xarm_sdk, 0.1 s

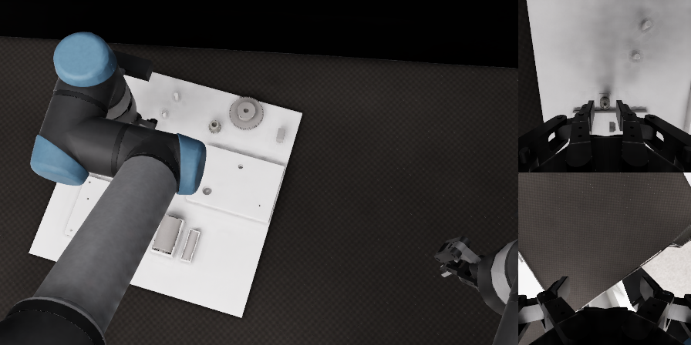R 328 -247 310, -1 -1 -100, -64 -77 1, 85. L 615 264 55, 0 0 -100, -25 -97 0, 28. Camera 239 20 1111, 28 1 -96, 4 -100 0
right.set_servo_cartesian([328.1, -247.4, 310.5, 179.2, 0.2, -39.5])
right.set_gripper_position(849)
left.set_servo_cartesian([614.6, 264.4, 54.9, -179.8, -0.2, -14.6])
left.set_gripper_position(279)

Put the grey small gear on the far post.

right.set_servo_cartesian([328.1, -247.4, 310.4, 179.2, 0.2, -39.5])
left.set_servo_cartesian([615.7, 264.3, 70.2, -179.8, -0.5, -14.6])
left.set_gripper_position(280)
